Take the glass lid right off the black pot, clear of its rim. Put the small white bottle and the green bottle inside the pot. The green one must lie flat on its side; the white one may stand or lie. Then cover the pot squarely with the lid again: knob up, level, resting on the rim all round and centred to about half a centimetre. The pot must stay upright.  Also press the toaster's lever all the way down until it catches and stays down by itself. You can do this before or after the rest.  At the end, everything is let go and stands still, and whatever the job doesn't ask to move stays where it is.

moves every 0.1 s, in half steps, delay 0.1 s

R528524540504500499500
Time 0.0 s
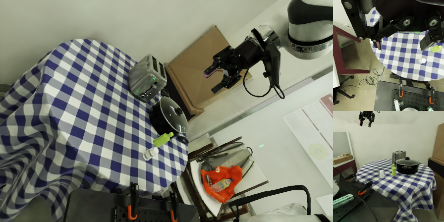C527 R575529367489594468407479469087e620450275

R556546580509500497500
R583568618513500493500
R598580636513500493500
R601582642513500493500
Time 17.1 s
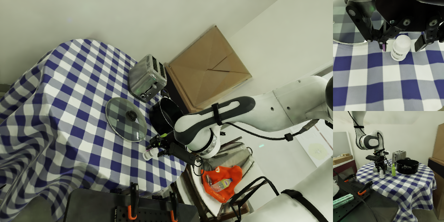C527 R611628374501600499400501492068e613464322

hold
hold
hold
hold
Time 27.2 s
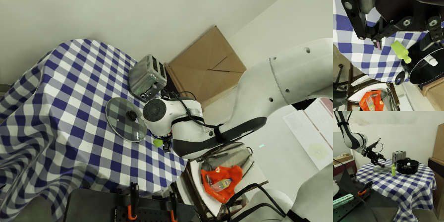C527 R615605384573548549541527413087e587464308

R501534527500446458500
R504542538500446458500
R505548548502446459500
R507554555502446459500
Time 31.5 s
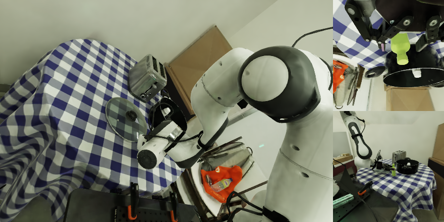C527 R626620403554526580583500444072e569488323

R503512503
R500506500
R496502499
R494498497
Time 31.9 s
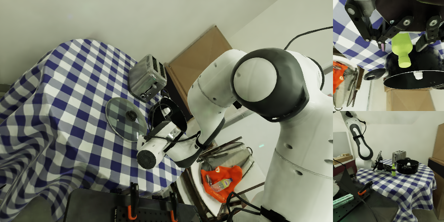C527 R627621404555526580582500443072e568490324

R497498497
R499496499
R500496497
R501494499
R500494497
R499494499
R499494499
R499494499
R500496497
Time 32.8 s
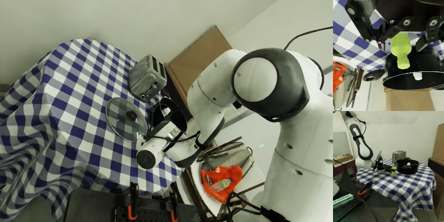C527 R626622404554526580583501443072e568490324

R501496499
R503496497
R503498497
R501498496
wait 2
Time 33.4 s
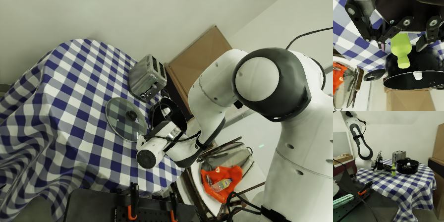C527 R627622403555527579582501443072e569489324

hold
hold
R497498497
R496498493
R496498493
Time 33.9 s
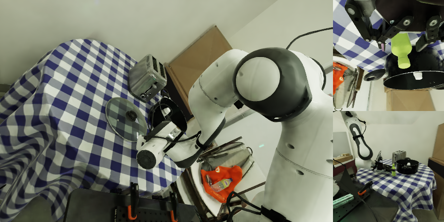C527 R626621403554527580582501443072e569489324

R497498494
R497496497500500500460
R499496499500500500460
R499498499500500500460
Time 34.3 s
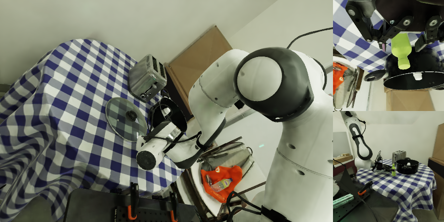C527 R626621402554527580582501443064e569489324

R500498500499500499460
R500500500499500499460
R500500500499500499460
R500500500500500500460
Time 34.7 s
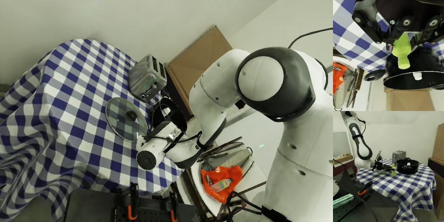C527 R626621402554527580583501444041e569489324

R500500500500500500460
R500446500
R500392500
R501342504
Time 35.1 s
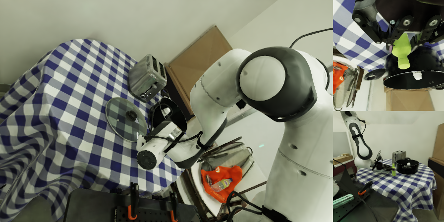C527 R626618403555526580583500444041e572484321

R499314504
R501338510483500514490
R503370514469500525490
R504408524453500538490
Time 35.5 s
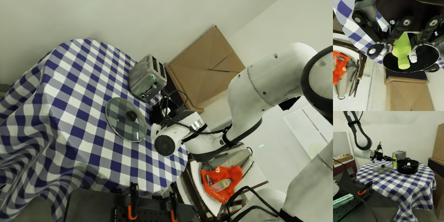C527 R626597406555528579582499443041e585468313

R507428535446500545490
R508436548443498548490
R508440557446500545490
R502452554463498534490
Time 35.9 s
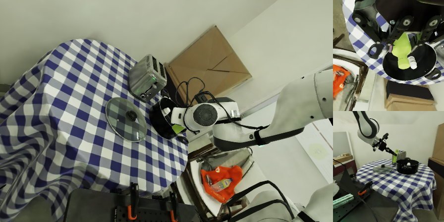C527 R628586409546563563581499442041e610455303

R498462552470498527490
R497476545476496521490
R497480545473498521490
R502478548476496521490
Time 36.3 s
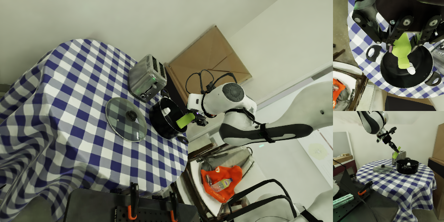C527 R627582413538576553581500442041e616454301

R508474554474498520490
R505474554477496520490
R508470559474498520490
R505474554476498518490
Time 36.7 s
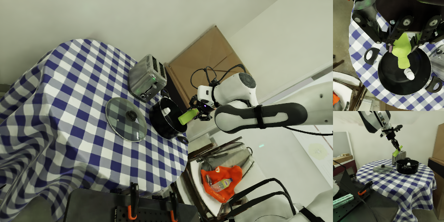C527 R627579417527587541582501442041e617454301

R507470561466498522490
R507466569457498528490
R506462581449500534490
R506460592446500536490
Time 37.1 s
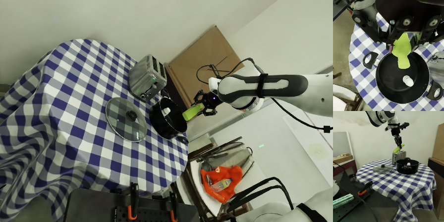C527 R628572421511597520582502442041e616456306

R505470596446498536490
R504486598443498536490
R502526599449498531490
R502562599455498528490e530658690
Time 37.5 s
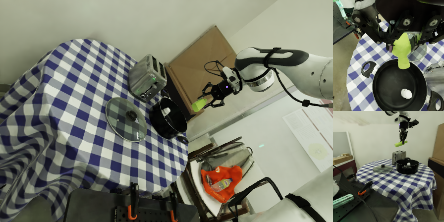C527 R629563428490599492581503442041e615464321

R501624583469498517490e533644656
R500672565482500510490
R498700547490500504490
R495706535
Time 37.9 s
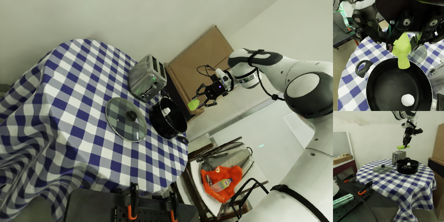C527 R630581434484596478582501443041e618479338

R494704534e525598568
R496702532e535600564
R503692528
R511682526503506500490
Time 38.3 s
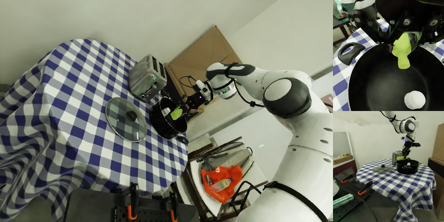C527 R627604435483596477583501444041e620489345

R513656524503506497490
R508636526503504497490e535592538
R505608525e538578530
R505588525
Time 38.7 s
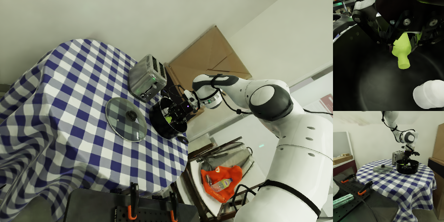C527 R628626435483596477583502445041e623499351

R510564524503508497490
R510546521501508496490
R506538520501508496490
R504534518501508496490
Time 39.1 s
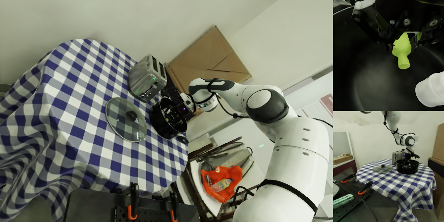C527 R628630436482596478583503445041e626502352

R504534516501508496490
R507534513501508496490
R507532510500506497490
R506524509
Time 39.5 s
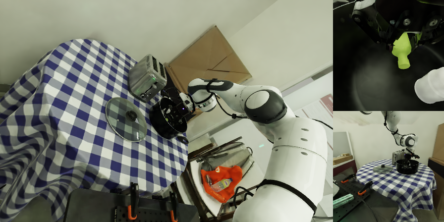C527 R629632437483596479582502443041e626504353

R503512506
R500502506
R499496501
R499494499
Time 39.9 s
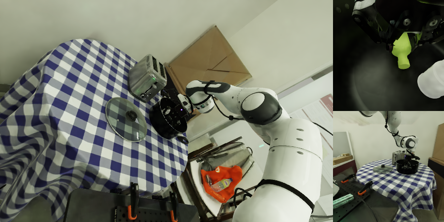C527 R629634439483596479581502442041e627507353

R499496496
R499498496
R499498496
R500498494
R500498494
R500498494
R500498494
R500498494
R500498494
R500498494
R500498494
R500498494
R499496496
R500496497
R500496497
R500496497
R500496497500500500517
R500498497500500500517
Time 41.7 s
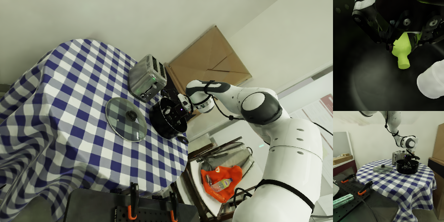C527 R629634438483596479581502442041e627507353

R500498500500500500517
R500500500500500500511e520498497
R500482500e524488493
R499462501
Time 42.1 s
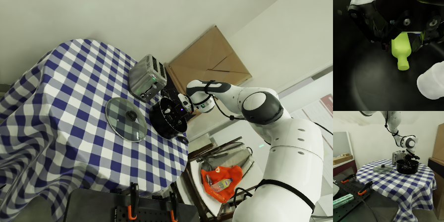C527 R629633438484596478582501443058e628505353

R500436503500512500500
R500416500500522497500
R487388490499536496500e509416460
R475370480497548494500e502396448
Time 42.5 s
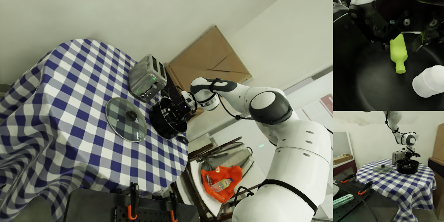C527 R629623439484597481578501437058e629499350

R455378466496560493505
R442392453497566491505
R437426450497572491507
R435454454499574490500
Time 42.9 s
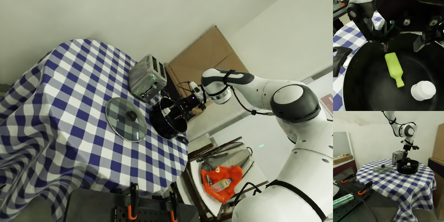C527 R624608436483597483560496420064e628487344

R437478461501576490505
R444490466501578490500
R442494467503578489500
R441494468503578489500
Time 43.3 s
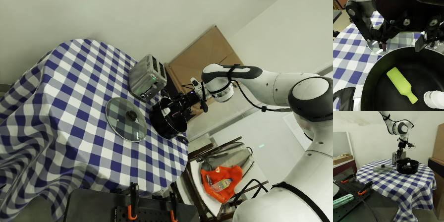C527 R614603430484598487528492404069e623478337

R435496468504578490506
R431498467504578490506
R430502466504578490507
R430504466506578489500
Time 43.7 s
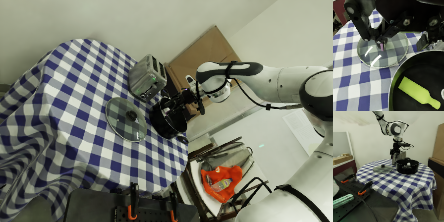C527 R604604424486599491492490401075e617472332

R432506468506578489505
R435506471504578490500
R439506476504580490505
R444504480504580490500
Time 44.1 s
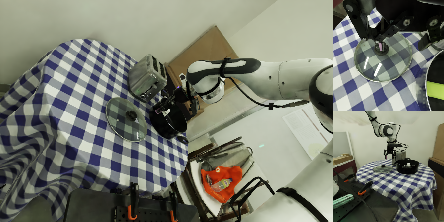C527 R593606417491599495457492410081e610469327

R449504485506578489500
R452504488506578489500
R449508488506574489500
R444512485506570489500
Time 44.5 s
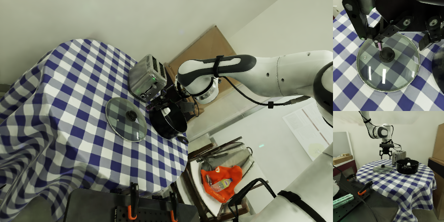C527 R583608411496600497423495436083e603467323

R448524490506568489500
R453534493506566489500
R475528505507548490500
R491522520507530493500
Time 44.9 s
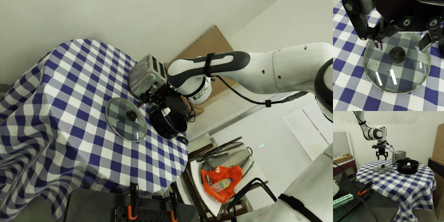C527 R576611405499600497409498459083e598467321

R503512528509516494500
R507506533507510496500
R507502533507506496500
R503502531506504497500
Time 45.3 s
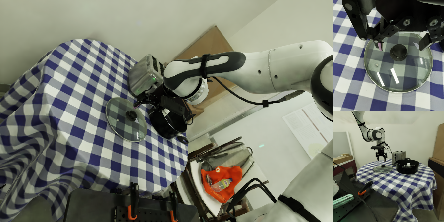C527 R576613405500600497406500467083e595468322

R498504527506502497500
R496504521
R496504516
R497504508
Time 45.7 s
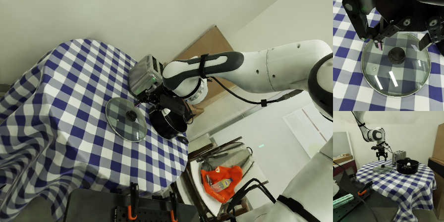C527 R576613407501600500405501468083e595469322

R500502506
hold
hold
hold
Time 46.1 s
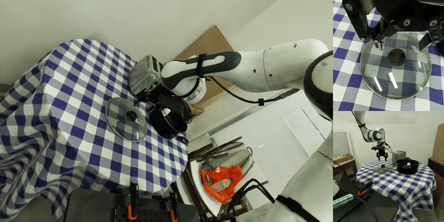C527 R575613409502600500405502468083e594470323

R500498497
R500498497
R500498497
R500498497
R500498497
R500498497
R500498497
R500498497
R500498497
R500498497
R500498497
R500524497
R500552497
R500570497
R499582501
R496574507501500501494
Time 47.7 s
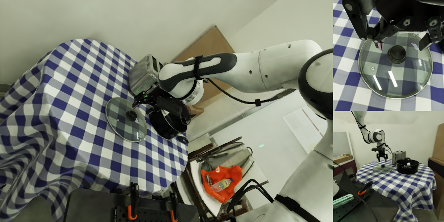C527 R576618408503600499405503468083e593472325

R493560510501502504494
R491540514
R490524515503502506500
R490514515
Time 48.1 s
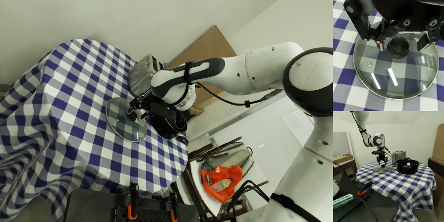C527 R577625407504600499405503468077e591476328

R490510513
R490510513
R490510510
R494510508
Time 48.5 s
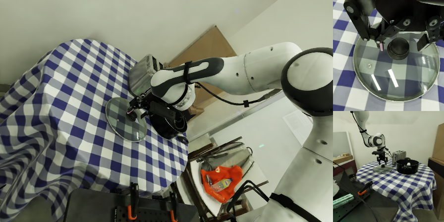C527 R576626408503600499405503469077e591476329

R497510506
R499506504
hold
hold
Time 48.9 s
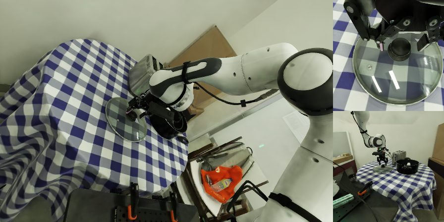C527 R575627409502600500405502469077e591477330

hold
hold
hold
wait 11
R500498497500500500460
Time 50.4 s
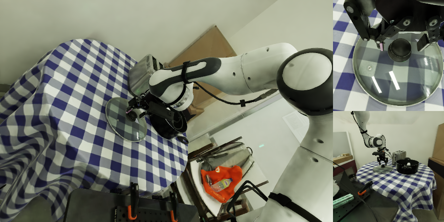C527 R575627409502600500405502469077e591478330

R500498497500500500460
R500498497500500500460
R500498497500500500460
R500498497500500500460
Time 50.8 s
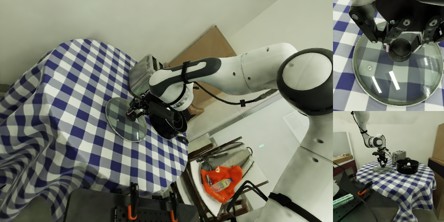C527 R575627409502600500405502469051e591478330

R500498497500500500460
R500498497500500500460
R500498497500500500460
hold
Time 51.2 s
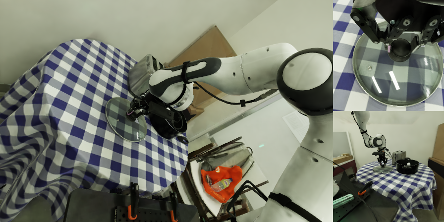C527 R575627409502600500405502469048e591477330

hold
hold
hold
hold
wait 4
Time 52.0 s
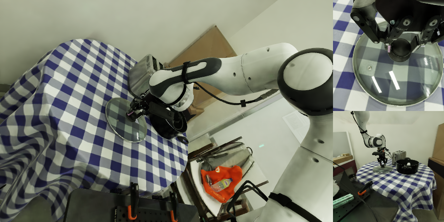C527 R575627408502600500405501469048e591477329

hold
R499480501
R499460501
R500432503
R503408503
R507376501
R513354502
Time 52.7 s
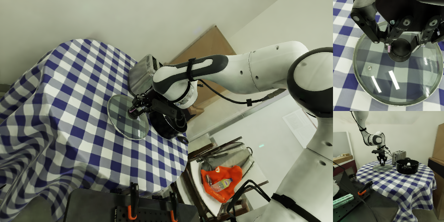C527 R574618409500600501405500468048e593472325

R530342510
R547338519
R575358536
R599378552499504496490
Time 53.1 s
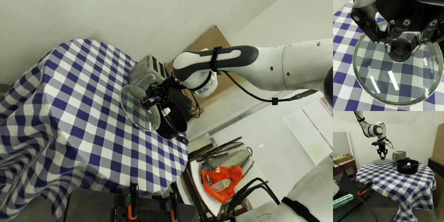C527 R578597411499600501405500467048e599464317

R618406569497502494490
R631426584497500494490
R638436597499498493490
R638442603499498493490
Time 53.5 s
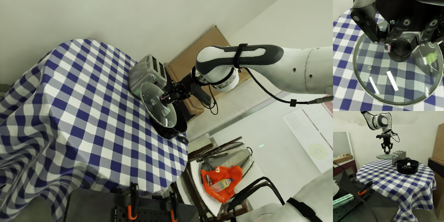C527 R594585418499600500405499469048e606461314

R635444606499498493490
R632448608499498493490
R629452611497498494490
R629456614
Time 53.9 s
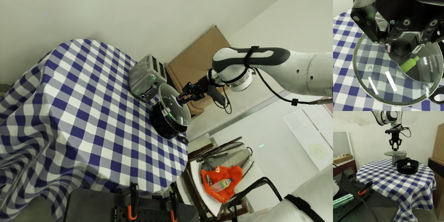C527 R612578428500600501405500469048e610462318

R624492611
R618526608
R586576587
R556612568
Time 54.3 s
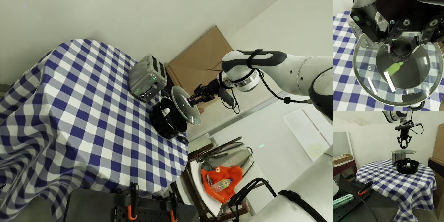C527 R630575439500600501405500469048e612468326

R525616551
R508606545
R503566542
R505530540
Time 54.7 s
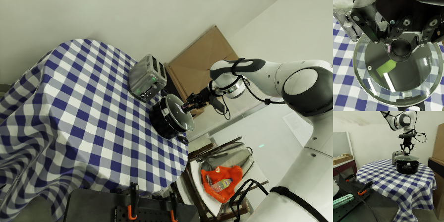C527 R634592442501600497405500469048e612476335

R508504537
R510494535506498500490
R510494530
R506500520
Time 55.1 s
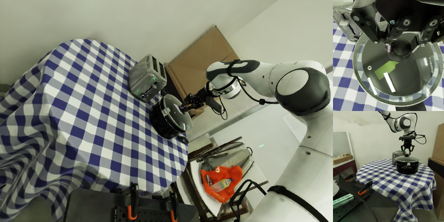C527 R634594445501600499405501469048e612478337

R501506510
R497508503
R496506499
R497502497
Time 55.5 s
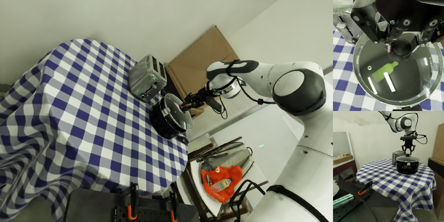C527 R635594447501600500405501468048e612480339

R499498496
R500496497
R500496497
R501506496
R501516496
R501522496
R501528496
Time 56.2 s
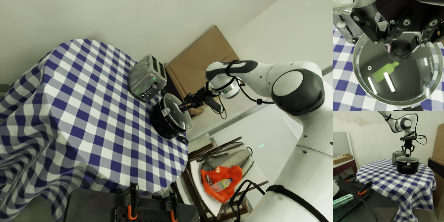C527 R634595447501600499405501468048e612480339

R501528496
R501524499
R501524499
R501524499
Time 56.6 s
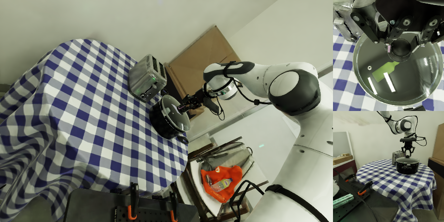C527 R635598447501600499405501468048e612482340

R501520499
R501514499
R501510499
R501506499
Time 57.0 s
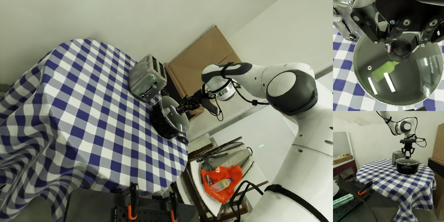C527 R635600447502600499405501468048e612483341

R500504497
R501504496
R500502494
R500502494
